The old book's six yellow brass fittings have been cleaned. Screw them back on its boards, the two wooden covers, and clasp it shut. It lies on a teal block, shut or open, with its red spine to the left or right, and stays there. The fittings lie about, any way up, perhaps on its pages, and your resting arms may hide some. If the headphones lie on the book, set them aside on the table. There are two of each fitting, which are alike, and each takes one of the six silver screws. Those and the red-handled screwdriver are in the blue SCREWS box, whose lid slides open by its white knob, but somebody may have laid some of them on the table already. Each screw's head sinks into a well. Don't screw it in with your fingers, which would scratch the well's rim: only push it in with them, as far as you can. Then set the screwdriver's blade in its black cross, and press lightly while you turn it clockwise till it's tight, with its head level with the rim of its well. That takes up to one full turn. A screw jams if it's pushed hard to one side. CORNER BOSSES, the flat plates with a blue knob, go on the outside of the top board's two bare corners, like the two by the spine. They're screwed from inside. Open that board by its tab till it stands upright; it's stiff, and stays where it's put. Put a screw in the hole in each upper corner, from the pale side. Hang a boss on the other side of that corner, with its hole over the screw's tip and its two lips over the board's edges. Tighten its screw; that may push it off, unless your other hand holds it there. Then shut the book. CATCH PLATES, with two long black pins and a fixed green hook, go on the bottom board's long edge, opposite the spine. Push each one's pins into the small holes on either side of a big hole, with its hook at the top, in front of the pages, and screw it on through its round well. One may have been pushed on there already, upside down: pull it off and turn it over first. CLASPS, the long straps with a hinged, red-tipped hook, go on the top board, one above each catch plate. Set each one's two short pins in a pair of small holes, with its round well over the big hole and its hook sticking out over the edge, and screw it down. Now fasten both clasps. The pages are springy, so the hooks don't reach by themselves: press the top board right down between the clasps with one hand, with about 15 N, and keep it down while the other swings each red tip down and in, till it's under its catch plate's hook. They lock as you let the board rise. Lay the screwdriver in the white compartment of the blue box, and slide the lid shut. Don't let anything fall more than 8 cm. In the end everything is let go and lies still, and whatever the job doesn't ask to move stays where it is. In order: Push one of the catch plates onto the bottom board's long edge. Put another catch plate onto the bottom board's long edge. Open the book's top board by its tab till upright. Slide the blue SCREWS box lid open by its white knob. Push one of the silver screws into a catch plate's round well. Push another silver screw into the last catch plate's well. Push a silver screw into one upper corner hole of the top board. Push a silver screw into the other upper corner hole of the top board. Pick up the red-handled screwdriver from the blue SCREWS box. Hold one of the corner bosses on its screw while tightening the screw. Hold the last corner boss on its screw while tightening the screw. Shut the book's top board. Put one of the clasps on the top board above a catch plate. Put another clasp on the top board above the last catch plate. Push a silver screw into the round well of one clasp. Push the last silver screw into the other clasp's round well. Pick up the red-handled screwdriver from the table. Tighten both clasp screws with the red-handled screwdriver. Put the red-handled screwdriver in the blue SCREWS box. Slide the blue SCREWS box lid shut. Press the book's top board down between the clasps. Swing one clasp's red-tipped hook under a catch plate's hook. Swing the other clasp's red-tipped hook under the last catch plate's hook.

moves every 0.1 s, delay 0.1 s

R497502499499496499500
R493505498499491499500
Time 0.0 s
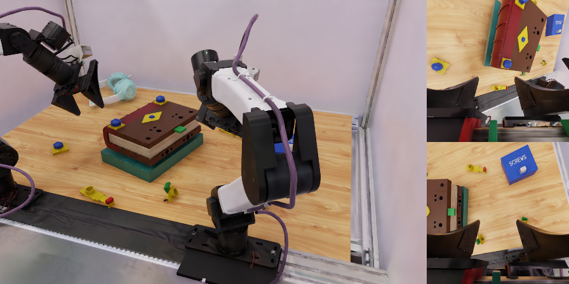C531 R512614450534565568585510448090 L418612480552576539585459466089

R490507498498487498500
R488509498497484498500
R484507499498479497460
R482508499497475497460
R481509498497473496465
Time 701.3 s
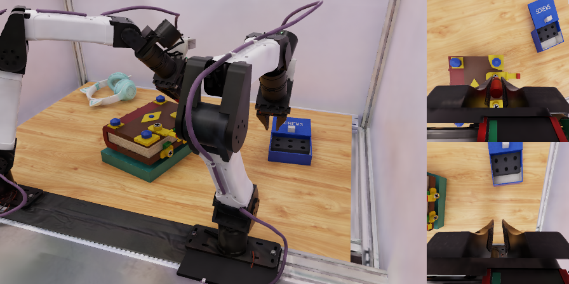C531 R538612454519581555595498470020 L478611495545571554581493441021

L499505501
L499505501
L501495498500500500490
L503485494500502498490
L500486496500500500490
L498486498501499502490
L498486498
L499487499
L499491500
L499492500
L500492500
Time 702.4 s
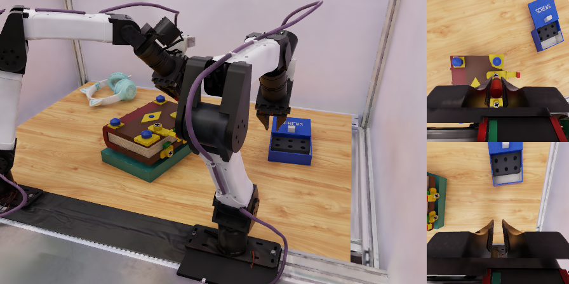C531 R538612454519581555595498470020 L478610495544572553581494441021

L501491499
L501492500
L500496501
hold
L499504500
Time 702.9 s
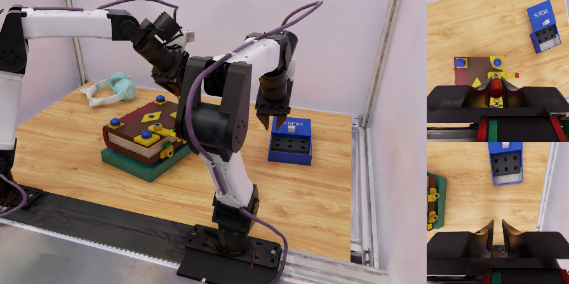C531 R538612454519581555595498470020 L477607495544571555582495442021

L500503499
hold
L501499499
L501499499
L501499499
L501499499
L501499499
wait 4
L502500497499499499490
L503501496499498499490
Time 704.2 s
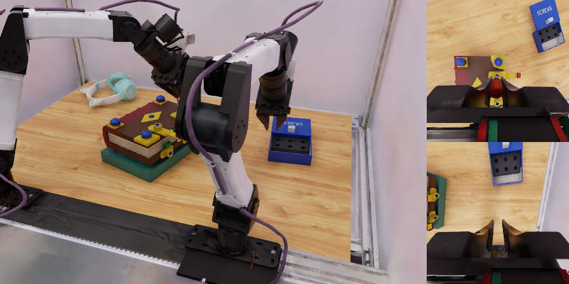C531 R538612454519581555595498470020 L477608495543572555582495443021

L502503497
L501505501
L499506503
L499506504
L499507504
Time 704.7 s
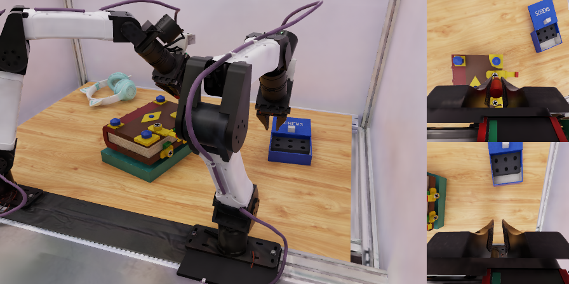C531 R538612454519581555595498470020 L478608494543572555582494443021

L499507504
L499508504
L498509504
L498509504
L498510503
L498509504
L497510505
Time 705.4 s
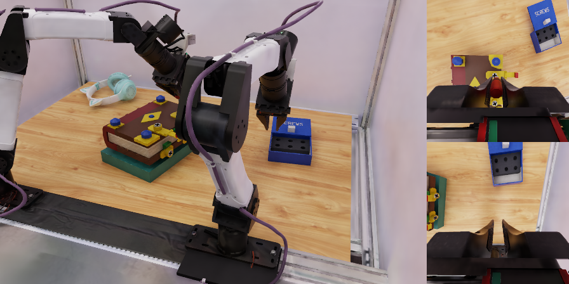C531 R538612454519581555595498470020 L478608494544571555582493443021

L497510505
L497508504
L498504504
L499504504
L498504504
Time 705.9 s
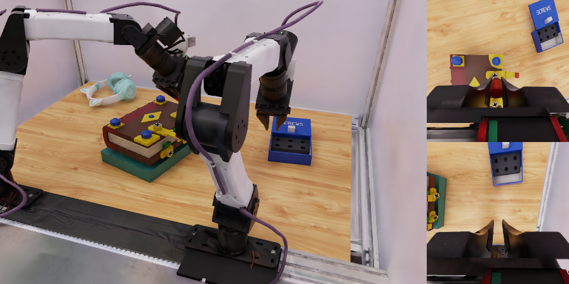C531 R538612454519581555595498470020 L478610494543572555582494443021

L498504503
L499503502
L499502502
hold
hold
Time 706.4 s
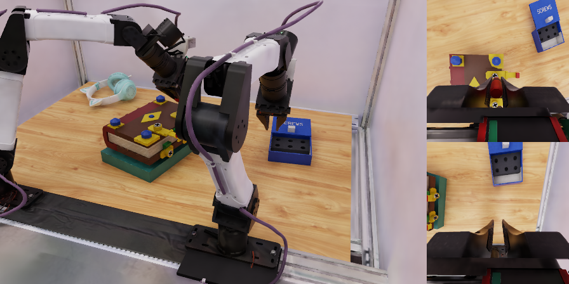C531 R538612454519581555595498470020 L478610494543572555582494443021

hold
L499501502
L499501502
L499501502
L499501502
L499501501
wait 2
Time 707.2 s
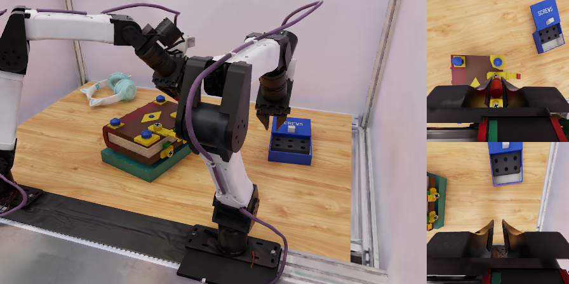C531 R538612454519581555595498470020 L478610495542572555583494444021

hold
hold
hold
hold
L500501499
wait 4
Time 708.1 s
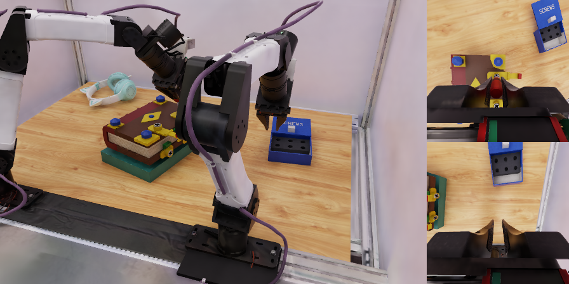C531 R538612454519581555595498470020 L478611495542572555583494444021

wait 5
L501500500
L501500499
L502501498
L502502497
L502503497
L501504499
L500505501
L499505501
L499505500
L499504499
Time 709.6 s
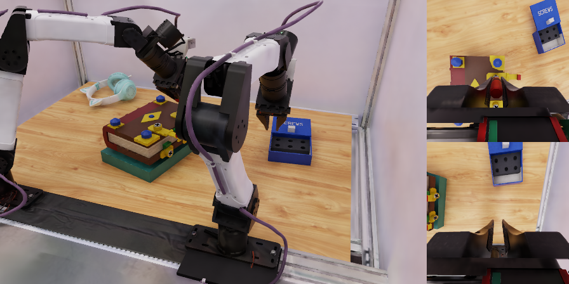C531 R538612454519581555595498470020 L479611496543571555582493444021

L498505498
L497504498
L497505499
L497505499
L497505499
L497504498
L497504498
L497504498
L497504499
L500493498500500499490
L503483497501501497490
L500484497500500499490
L497485498499499501490
L494486498499499502490
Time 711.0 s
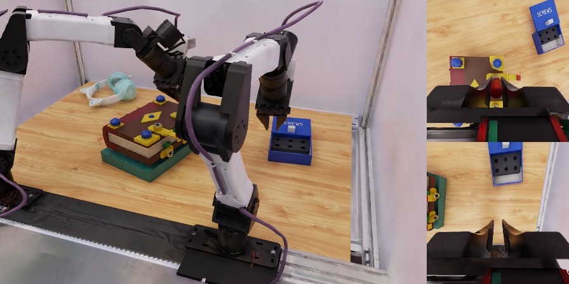C531 R538612454519581555595498470020 L478611496543571555583494444021

L497486499
L501485501
L503485501
L504485502501499497490
L504485502501499497490
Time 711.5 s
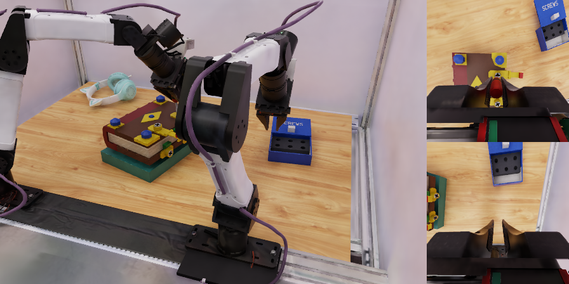C531 R538612454519581555595498470020 L476611495540574554583496444021

L504485502501499497490
L505486502501499497490
L506489503501499496490
L505494502501499497490
L503499502
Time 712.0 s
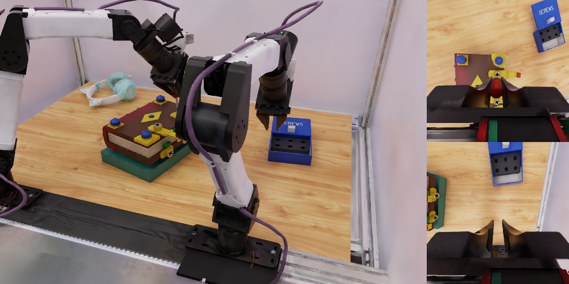C531 R538612454519581555595498470020 L477608495541573555583495445021

L503500502
L502500502
L502499502
L502498501
L502498501
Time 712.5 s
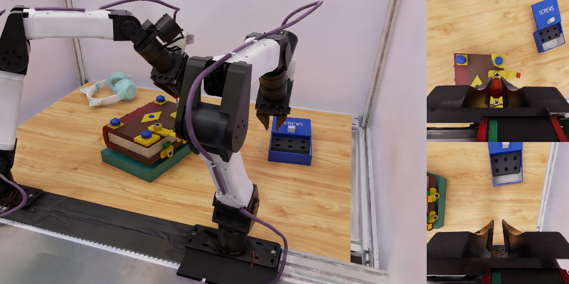C531 R538612454519581555595498470020 L477608495541573555583494445021

L502498501
L501499501
hold
hold
hold
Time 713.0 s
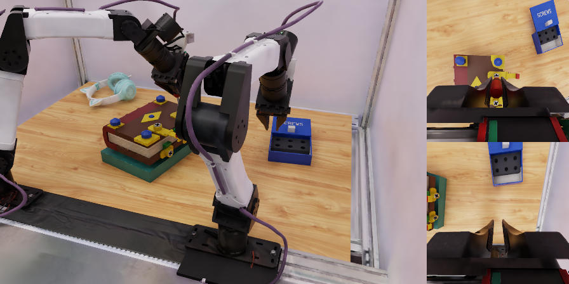C531 R538612454519581555595498470020 L477607495542572555583494445021

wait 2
L498501499500499501490
L498501499500497501490
L498501500499496501490
L498501500499495500490
L498503500499495501490
L497505501499496501490
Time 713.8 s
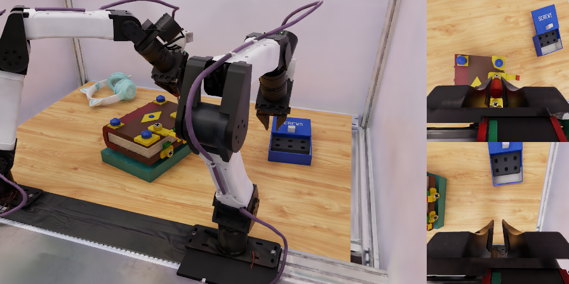C531 R538612454519581555595498470020 L477607496540571557585493448021

L498505500499497502490
L499505498
L499505497
L499505497
L499504496
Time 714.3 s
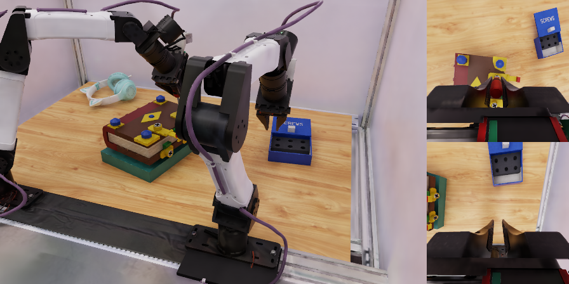C531 R538612454519581555595498470020 L477608497539571559587492451021

L500504495499501502490
L500504495
L500505494
L501506494
L501506493499502502490
L501506494
L500506495
L500506495
L500506495
L500506495
L500506495
L500506496
L499506497
L499505499
